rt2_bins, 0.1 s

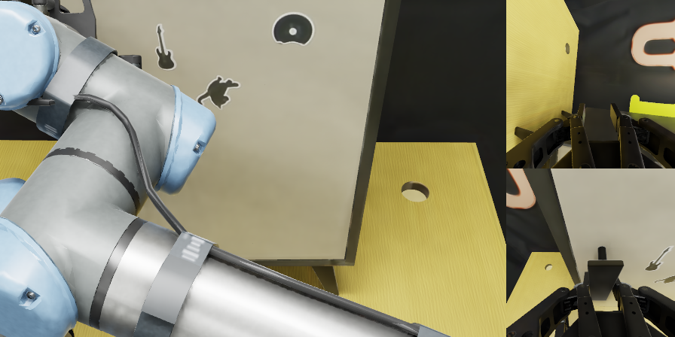R 514 233 526, 77 4 -64, 5 -100 0, 32. L 487 353 215, 94 28 -20, 18 9 98, 40. Camera -110 38 1013, 70 1 -72, 2 -100 0

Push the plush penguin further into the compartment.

0 129 128 128 128 128 128 255 128 128 128 128 128 128 139
